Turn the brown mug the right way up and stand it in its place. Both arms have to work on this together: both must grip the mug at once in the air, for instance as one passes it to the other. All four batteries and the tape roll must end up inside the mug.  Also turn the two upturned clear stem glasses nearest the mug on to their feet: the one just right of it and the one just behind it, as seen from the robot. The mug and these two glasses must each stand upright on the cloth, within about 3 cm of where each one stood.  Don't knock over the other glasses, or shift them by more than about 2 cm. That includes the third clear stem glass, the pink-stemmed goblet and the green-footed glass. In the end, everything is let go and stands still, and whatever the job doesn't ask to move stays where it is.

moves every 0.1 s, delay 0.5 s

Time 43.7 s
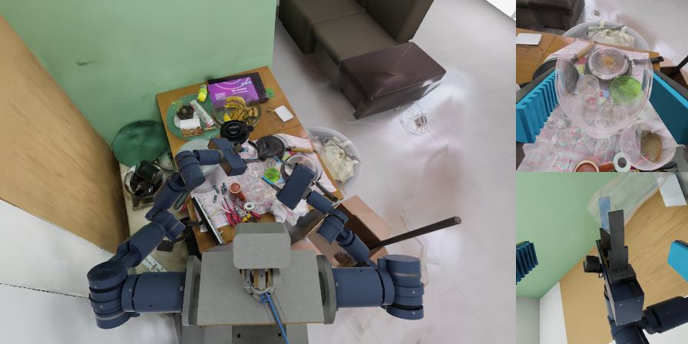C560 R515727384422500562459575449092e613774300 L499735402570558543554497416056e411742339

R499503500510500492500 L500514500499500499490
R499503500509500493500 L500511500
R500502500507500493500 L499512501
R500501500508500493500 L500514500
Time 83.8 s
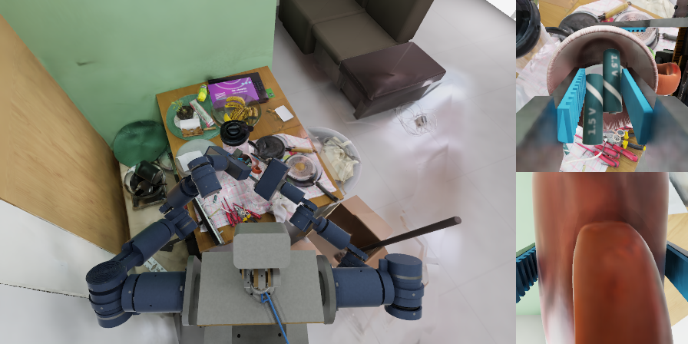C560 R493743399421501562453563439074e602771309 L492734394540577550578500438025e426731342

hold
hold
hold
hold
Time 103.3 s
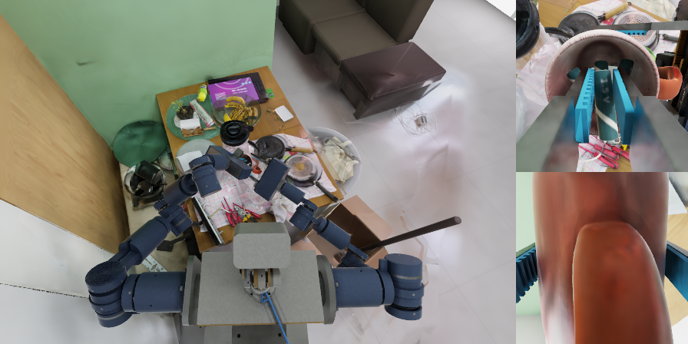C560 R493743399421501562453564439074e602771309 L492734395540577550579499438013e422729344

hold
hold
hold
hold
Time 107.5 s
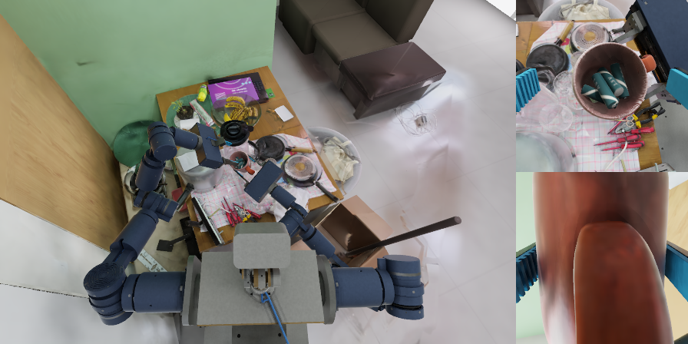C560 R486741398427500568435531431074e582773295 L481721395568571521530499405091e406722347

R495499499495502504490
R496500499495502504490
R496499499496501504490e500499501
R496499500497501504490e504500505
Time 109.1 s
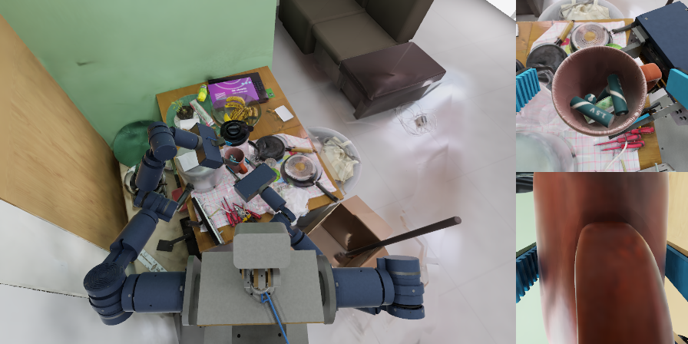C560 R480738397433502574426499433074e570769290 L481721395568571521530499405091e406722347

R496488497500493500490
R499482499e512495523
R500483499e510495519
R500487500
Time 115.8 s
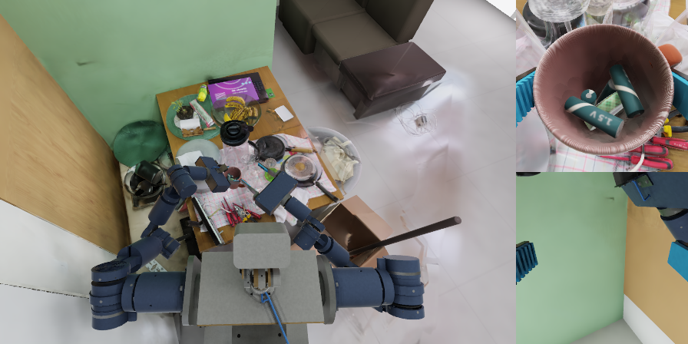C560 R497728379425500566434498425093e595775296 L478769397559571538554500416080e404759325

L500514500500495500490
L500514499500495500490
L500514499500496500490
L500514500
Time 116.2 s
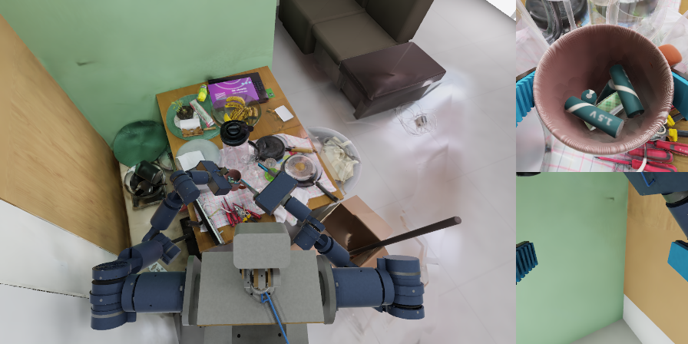C560 R497728379425500566434498425093e595775296 L478774397556572541559499420080e405763321

L500514500500498500490
L500510500
L500510499
L500512500
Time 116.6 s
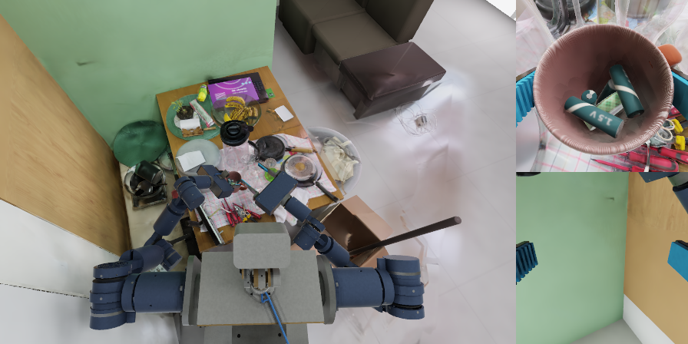C560 R497728379425500566434498425093e595775296 L478780397553572545565500424080e406766317

L500514500
L500514499
L500513499
L500511500
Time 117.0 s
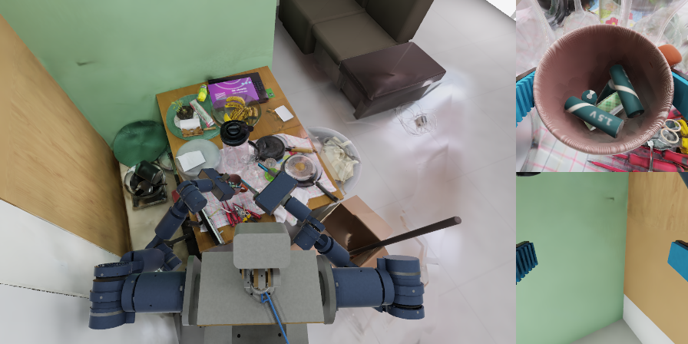C560 R497728379425500566434498425093e595775296 L479784397553571546566499425080e406769314

L500509500
L500508500
L500508500
L500505500
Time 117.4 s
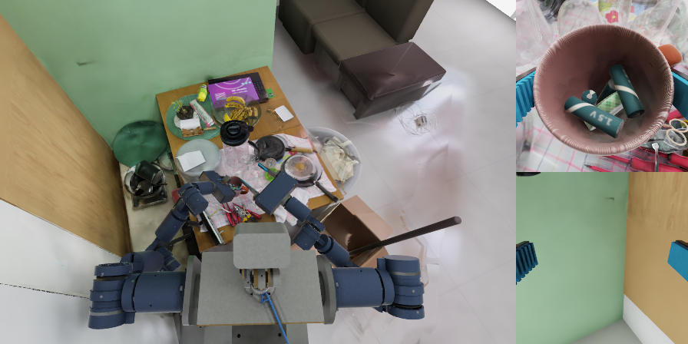C560 R497728379425500566434498425093e595775296 L479790397553571546566499425080e406770311

L500505500
L500506500
L499506499
L500506499
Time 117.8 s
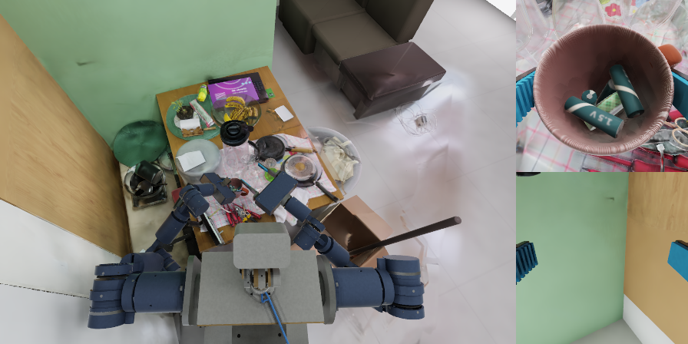C560 R497728379425500566434498425093e595775296 L479794397553572546566499425080e405771310

L500505500
L500504500
L500502500
L500502500
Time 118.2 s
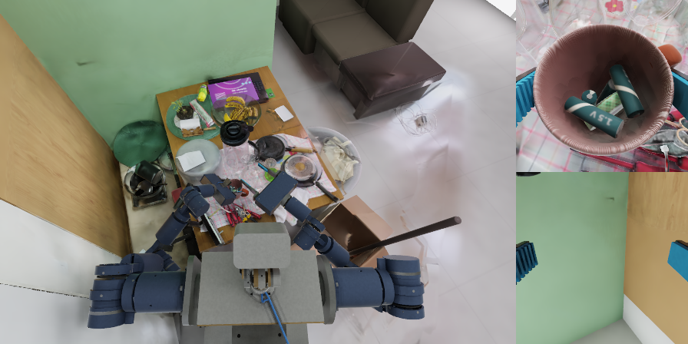C560 R497728379425500566434498425093e595775296 L479796397553572546566499425080e405772309

L500504500
L500504500
L500503500
hold
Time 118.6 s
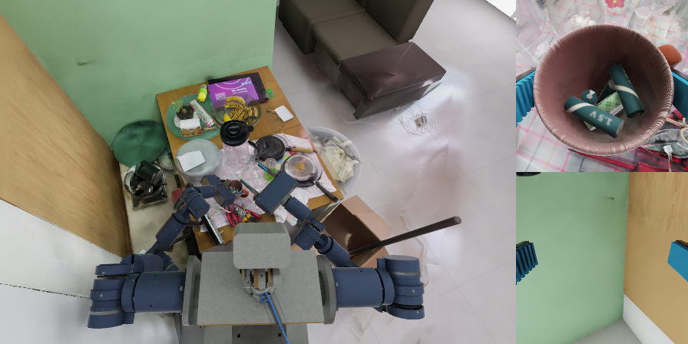C560 R497728379425500566434498425093e595775296 L479798397553572546566499425080e405772308

L500502500
L500502500
L500502500
L500502500
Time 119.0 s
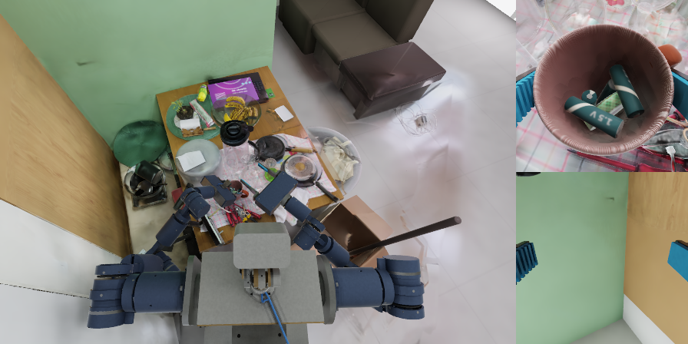C560 R497728379425500566434498425093e595775296 L479800397553572546566499425080e405773307

Le495500500
L499502500e495500500
L499503500
L500502499
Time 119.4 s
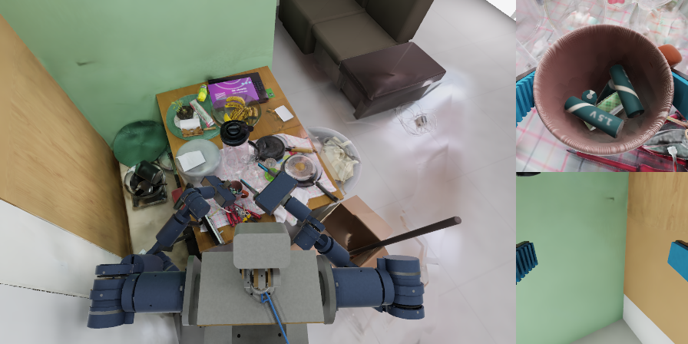C560 R497728379425500566434498425093e595775296 L479800397553572546566499425080e404773307

L501502499
L500503500
L500503500
hold
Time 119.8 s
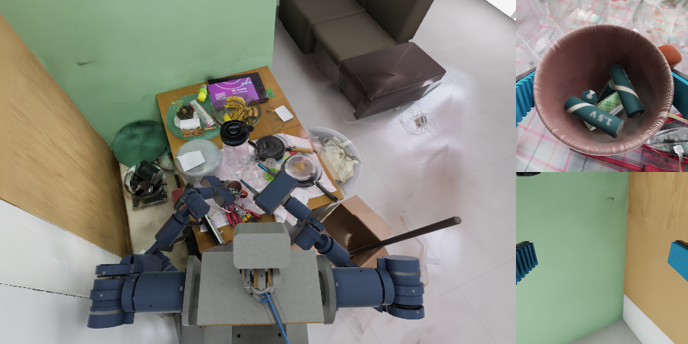C560 R497728379425500566434498425093e595775296 L478801397552572546566500425080e403773307

hold
hold
hold
hold
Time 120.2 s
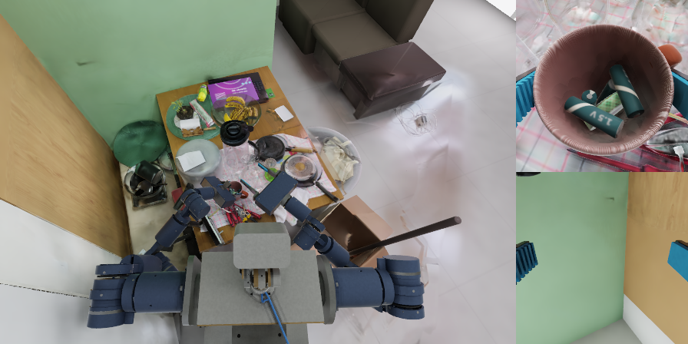C560 R497728379425500566434498425093e595775296 L478802397552572546566499425080e403773307

L500501500
L500502500
L500502500
L500502500
L500502500
L499502500
L499502500
L500503500
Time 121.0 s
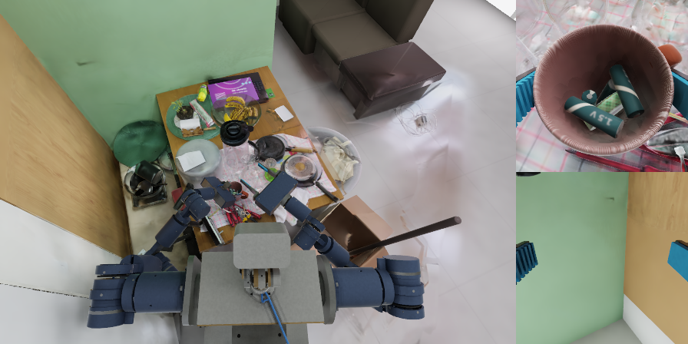C560 R497728379425500566434498425093e595775296 L478803397553571546566499425080e403773306

L500503500
L500502500
L500500500
hold
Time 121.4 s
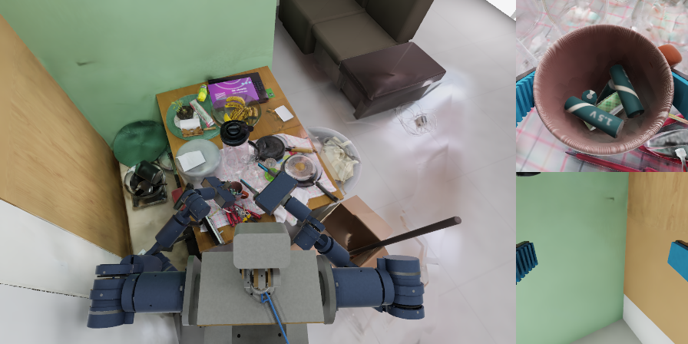C560 R497728379425500566434498425093e595775296 L479803397553571546566500425080e403773306

hold
hold
L500500500500500500514
L500500500500500500512
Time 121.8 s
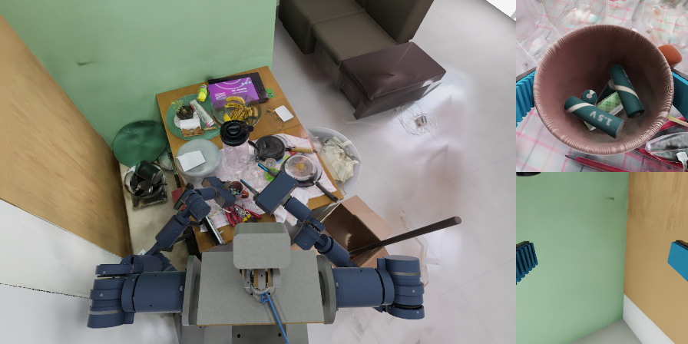C560 R497728379425500566434498425093e595775296 L479803398553571547566500425080e403773306

L500500500500500500508
hold
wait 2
L496491496
L491482492
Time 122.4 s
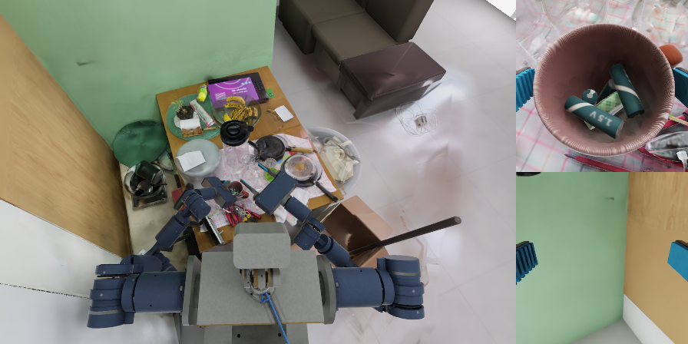C560 R497728379425500566434498425093e595775296 L479803398553571547566500425093e403773306

L486472489
L484465486
L484462486
L484459487
L485464488
L487469490
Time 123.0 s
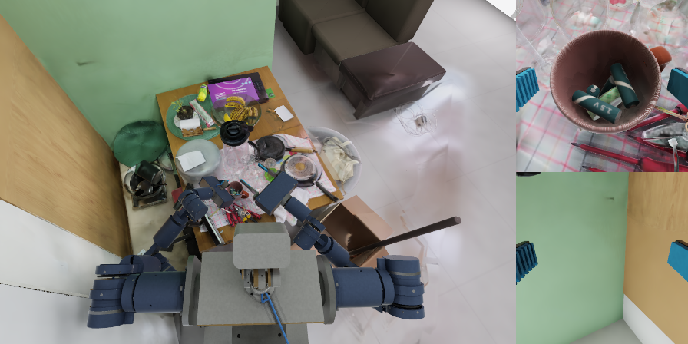C560 R497728379425500566434498425093e595775296 L475796394553571547566500425093e401773307

L494484495
L499497499
hold
hold
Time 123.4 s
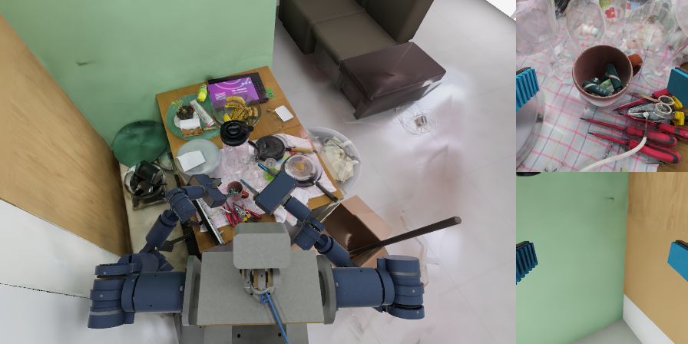C560 R497728379425500566434498425093e595775296 L469779388553571546566500425093e399771310

hold
hold
hold
hold
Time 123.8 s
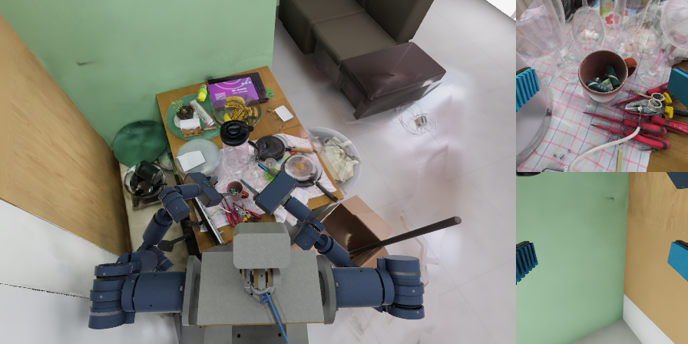C560 R497728379425500566434498425093e595775296 L467775387553571547566500425093e398770312

hold
hold
hold
hold
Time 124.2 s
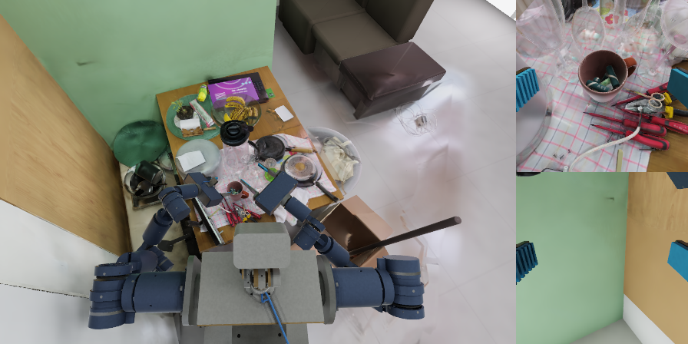C560 R497728379425500566434498425093e595775296 L467775387553571547566500425093e398770312

hold
hold
hold
hold
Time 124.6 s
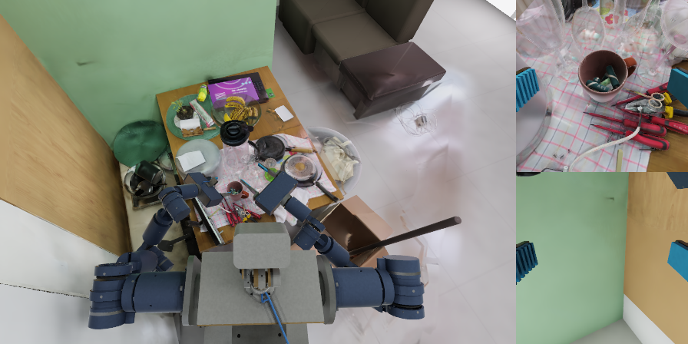C560 R497728379425500566434498425093e595775296 L467775387553571547566500425093e398770312

done
